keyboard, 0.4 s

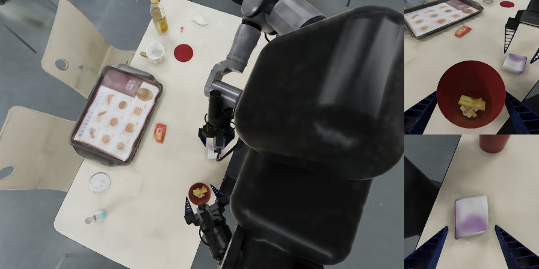R 55 901 101, -4 82 -57, -100 0 6, 79. L -10 839 -87, -38 52 76, 89 -1 45, 102. Camera 928, 0 99 16, 100 0 0

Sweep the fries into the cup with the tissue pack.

R> d1 r81 w1 L> d18 r65 s37
